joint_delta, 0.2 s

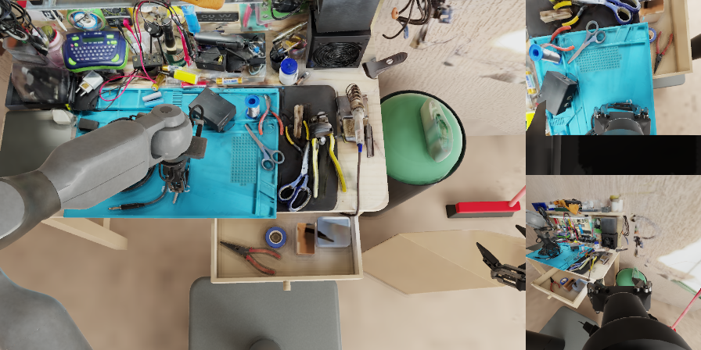R joints 41 -55 -64 123 56 -32 -51, 295 -460 208, 76 30 -58, 37 -93 1, 89. L joints 132 59 -74 -88 -38 30 52, 495 192 15, 0 1 -100, -99 16 0, 74. Camera 180 7 1074, 28 -1 -96, -3 -100 0

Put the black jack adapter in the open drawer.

L502500499499500499499496
